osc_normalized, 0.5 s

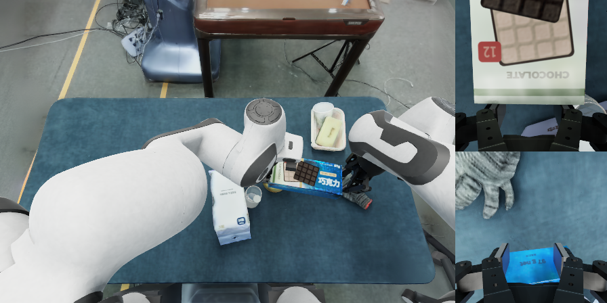R 363 -408 162, -16 23 -96, -95 21 21, 46. L 411 -178 158, -2 -17 -99, -97 22 -2, 50. Camera 164 -47 875, 40 -1 -92, -3 -100 0

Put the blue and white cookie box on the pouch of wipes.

[0.250, 0.183, 0.028, 0.006, -0.001, 0.267, -0.07, 0.049, 0.212, 0.034, -0.008, -0.001, 0.257, -0.17]
